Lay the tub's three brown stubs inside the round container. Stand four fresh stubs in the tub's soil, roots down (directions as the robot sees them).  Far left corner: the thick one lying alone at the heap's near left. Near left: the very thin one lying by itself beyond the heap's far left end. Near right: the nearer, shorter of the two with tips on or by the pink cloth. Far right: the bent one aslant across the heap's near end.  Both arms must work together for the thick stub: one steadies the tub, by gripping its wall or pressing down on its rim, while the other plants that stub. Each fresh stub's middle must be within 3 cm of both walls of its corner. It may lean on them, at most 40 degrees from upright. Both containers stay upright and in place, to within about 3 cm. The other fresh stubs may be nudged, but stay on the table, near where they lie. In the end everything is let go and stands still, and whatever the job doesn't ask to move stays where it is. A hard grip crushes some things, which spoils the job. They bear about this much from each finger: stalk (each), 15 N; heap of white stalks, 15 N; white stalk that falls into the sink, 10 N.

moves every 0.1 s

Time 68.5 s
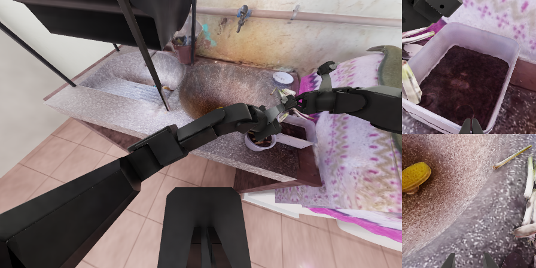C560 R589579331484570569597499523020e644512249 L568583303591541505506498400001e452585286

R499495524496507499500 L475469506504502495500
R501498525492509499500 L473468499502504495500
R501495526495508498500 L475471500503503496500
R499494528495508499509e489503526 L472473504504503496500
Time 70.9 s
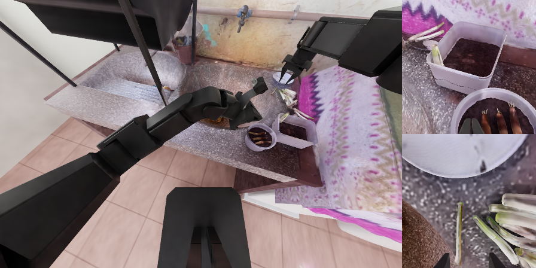C560 R601589372497600498578501438028e603516301 L549573305593538498498500400001e434580287

R495505509496507504500
R498504505497505502500
R498501503
R495500502
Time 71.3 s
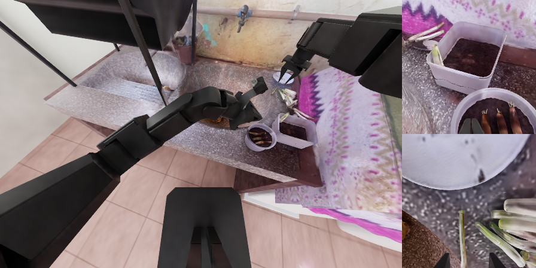C560 R602590374495600495574500433028e598518304 L549573305593538498498500400001e434580287

R493500502
R493500502
R493500502
R494500502
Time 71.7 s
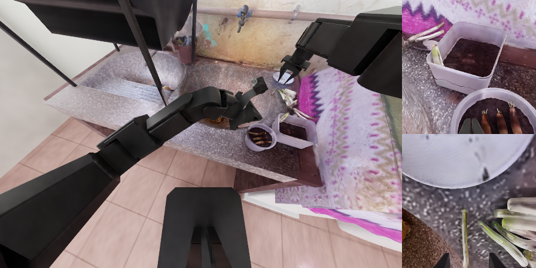C560 R601590374494600494574500433028e597518305 L549573305593538498498500400001e434580287

R496499501
hold
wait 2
R501506503500500500491
R502513505500500500491
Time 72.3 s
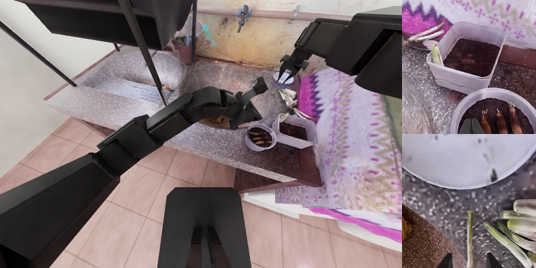C560 R600591375494600495575501434021e596518305 L549573305593538498498500400001e434580287

R502513502500502499495
R502514501
R503511503
R502511503
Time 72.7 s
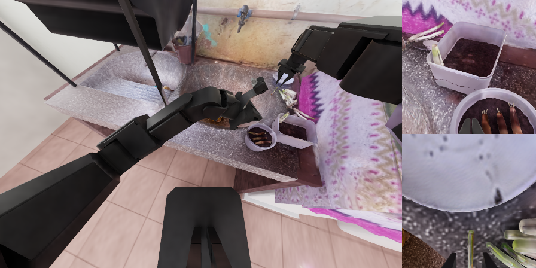C560 R601595376495600495575500433018e592522307 L549573305593538498498500400001e434580287

R501509501
R502508500
R502507500
R500507500
